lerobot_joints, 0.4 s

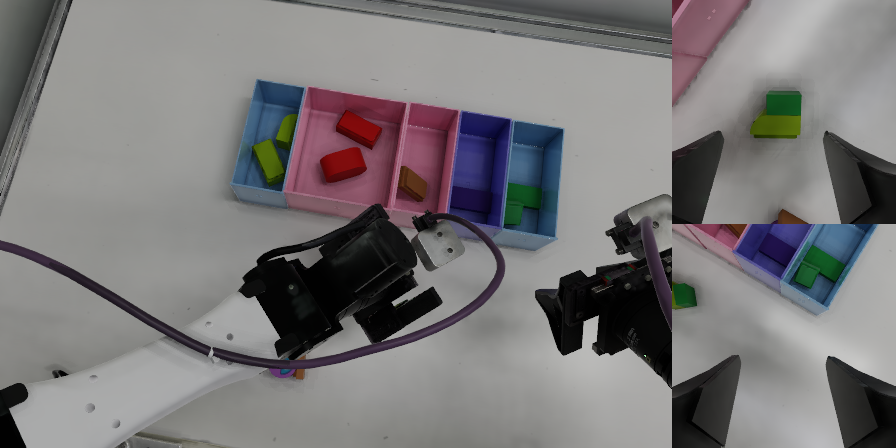R joints 6 66 52 -30 -19 -17, 307 -225 188, 64 39 -66, 52 -86 0, 73. L joints -48 105 67 -16 1 2, 295 -20 72, 39 -46 -80, -76 -65 0, 85. Camera 187 21 746, 25 4 -97, 17 -99 0
{"right_j1.pos": 5.9, "right_j2.pos": 65.9, "right_j3.pos": 52.5, "right_j4.pos": -30.2, "right_j5.pos": -18.9, "right_j6.pos": -16.7, "right_grip.pos": 82, "left_j1.pos": -47.6, "left_j2.pos": 104.9, "left_j3.pos": 67.4, "left_j4.pos": -15.7, "left_j5.pos": 0.9, "left_j6.pos": 1.7, "left_grip.pos": 96}

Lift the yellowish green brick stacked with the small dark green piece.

{"right_j1.pos": 5.9, "right_j2.pos": 65.8, "right_j3.pos": 52.7, "right_j4.pos": -30.1, "right_j5.pos": -18.8, "right_j6.pos": -16.6, "right_grip.pos": 81, "left_j1.pos": -47.5, "left_j2.pos": 110.2, "left_j3.pos": 63.6, "left_j4.pos": -7.3, "left_j5.pos": 1.8, "left_j6.pos": 3.1, "left_grip.pos": 82}
